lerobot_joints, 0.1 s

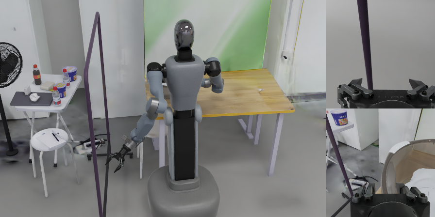R joints -23 72 -39 111 73 -37 61, 482 135 138, 69 40 -60, 50 -87 0, 44. L joints 138 -85 -52 -101 -94 -40 -41, -326 571 -50, -41 71 -57, 86 50 0, 102. Camera -2485 587 1732, 84 -15 -52, -17 -98 0
{"right_j1.pos": -22.8, "right_j2.pos": 71.7, "right_j3.pos": -39.3, "right_j4.pos": 110.9, "right_j5.pos": 72.9, "right_j6.pos": -36.7, "right_j7.pos": 60.7, "right_grip.pos": 43, "left_j1.pos": 138.0, "left_j2.pos": -85.4, "left_j3.pos": -52.0, "left_j4.pos": -100.9, "left_j5.pos": -94.4, "left_j6.pos": -40.1, "left_j7.pos": -40.8, "left_grip.pos": 99}

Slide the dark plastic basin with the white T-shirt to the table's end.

{"right_j1.pos": -18.9, "right_j2.pos": 69.9, "right_j3.pos": -41.8, "right_j4.pos": 113.8, "right_j5.pos": 78.7, "right_j6.pos": -34.7, "right_j7.pos": 64.4, "right_grip.pos": 70, "left_j1.pos": 138.0, "left_j2.pos": -85.4, "left_j3.pos": -52.0, "left_j4.pos": -100.9, "left_j5.pos": -94.4, "left_j6.pos": -40.1, "left_j7.pos": -40.8, "left_grip.pos": 100}
